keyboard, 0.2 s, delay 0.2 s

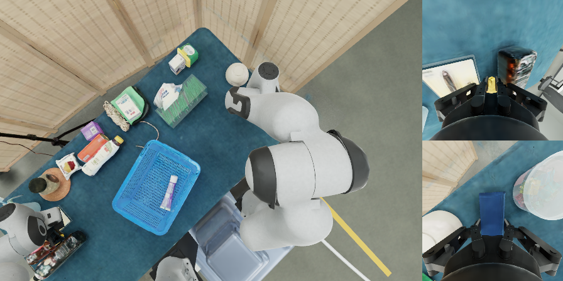R 188 983 297, -1 100 0, 16 0 -99, 51. L -684 981 -337, -1 85 -52, 58 -42 -70, 16. Camera 1016, 0 99 10, 100 0 0

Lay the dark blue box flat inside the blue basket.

R> a1 r44 s1 x11 L> a1 r28 w2 x16
